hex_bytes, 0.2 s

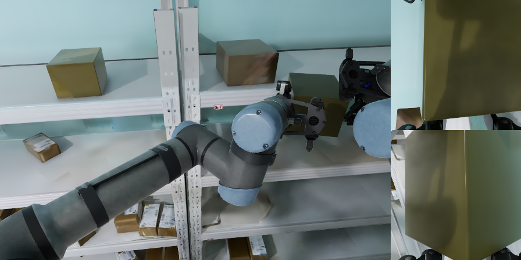R 374 321 568, -3 75 66, 17 -65 74, 48. L 234 323 595, 46 32 83, -7 94 -33, 47. Camera 696, -1 55 83, 100 2 0

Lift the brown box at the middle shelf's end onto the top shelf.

80D85E79080080080075381676E7CC800800800789
